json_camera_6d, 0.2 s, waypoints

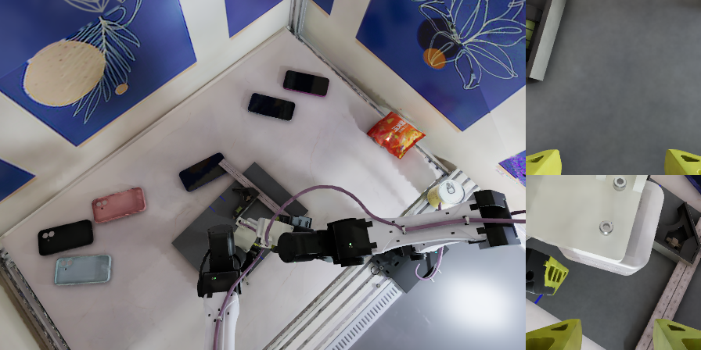R 30 140 843, -56 -4 82, 20 -98 9, 33. L -51 182 927, 21 -19 96, 90 43 -11, 50. Camera 999, 0 -29 -96
{"right": {"position": [0.030, 0.140, 0.843], "rotation": [-0.802, -0.216, -0.557, 0.198, -0.976, 0.094], "gripper": 0.033}, "left": {"position": [-0.051, 0.182, 0.927], "rotation": [0.393, -0.882, -0.259, 0.896, 0.431, -0.110], "gripper": 0.050}}

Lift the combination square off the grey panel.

{"right": {"position": [0.023, 0.136, 0.832], "rotation": [-0.817, 0.003, -0.576, -0.113, -0.981, 0.155], "gripper": 0.034}, "left": {"position": [-0.063, 0.181, 0.911], "rotation": [0.171, -0.904, -0.393, 0.982, 0.188, -0.005], "gripper": 0.049}}
